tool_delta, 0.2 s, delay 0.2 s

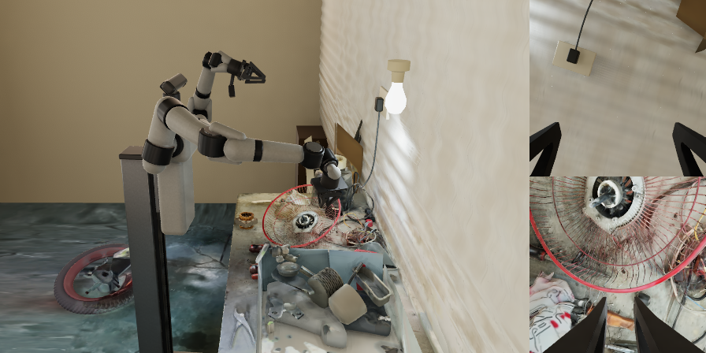R 190 664 1566, -10 92 37, 94 -3 33, 21. L -8 339 2008, 93 36 -11, 0 31 95, 89. Camera 837, 0 34 94, 100 0 0

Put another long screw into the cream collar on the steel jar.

R444480526508498497499
